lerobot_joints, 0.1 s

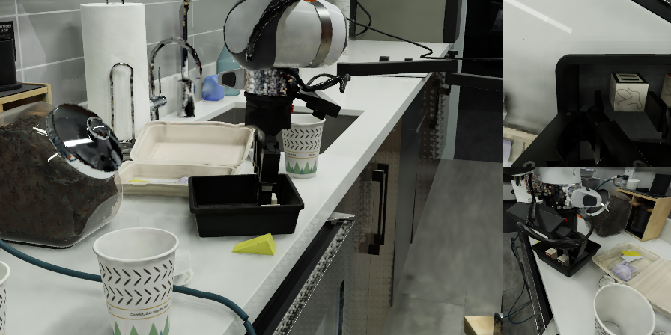R joints -33 20 -16 -118 14 140 -64, 445 401 33, -1 6 -100, -100 -8 1, 47. Camera -614 445 385, 96 -2 -28, -2 -100 0
{"j1.pos": -33.0, "j2.pos": 19.9, "j3.pos": -16.4, "j4.pos": -117.8, "j5.pos": 14.4, "j6.pos": 139.5, "j7.pos": -64.0, "grip.pos": 53}

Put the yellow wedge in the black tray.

{"j1.pos": -30.3, "j2.pos": 13.1, "j3.pos": -18.3, "j4.pos": -119.3, "j5.pos": 9.8, "j6.pos": 135.2, "j7.pos": -58.8, "grip.pos": 53}
